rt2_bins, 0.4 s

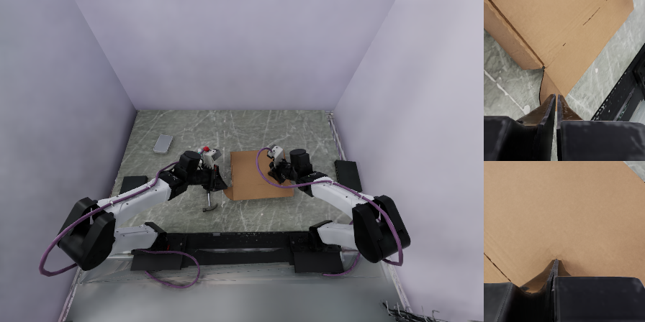R 282 -142 79, 53 61 -59, 77 -64 2, 0. L 209 54 112, 29 -78 -56, -53 -62 58, 5. Camera -124 5 855, 52 -3 -86, -2 -100 2

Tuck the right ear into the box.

0 124 121 150 135 135 123 255 122 133 111 128 130 125 255
